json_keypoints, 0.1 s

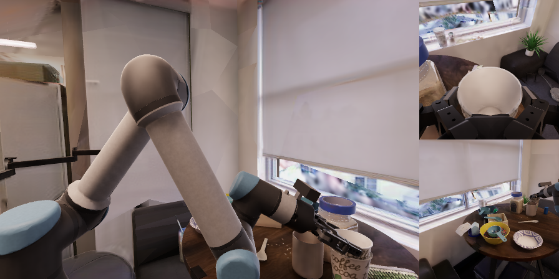R 671 -267 134, 75 -47 -46, -53 -85 0, 85. Camera 163 -551 414, 44 89 -6, 90 -44 -1
{"arm": {"points": [580.2, -210.3, 189.6, 698.2, -221.9, 134.0, 643.0, -311.1, 134.5]}}

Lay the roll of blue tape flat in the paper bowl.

{"arm": {"points": [575.7, -207.8, 190.9, 693.9, -218.8, 135.5, 639.1, -308.4, 135.9]}}
